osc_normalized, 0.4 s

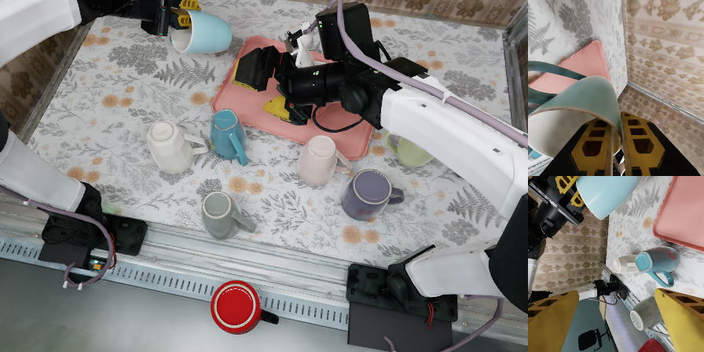R 242 23 216, 8 86 -50, 16 -51 -85, 92. L 406 177 219, 55 -65 -53, 58 -15 80, 6. Camera -119 -67 701, 40 8 -91, 20 -98 0

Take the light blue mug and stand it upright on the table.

[0.019, 0.078, -0.058, -0.219, -0.117, 0.083, -0.99, 0.030, 0.243, -0.125, 0.248, 0.170, 0.094, 1.00]
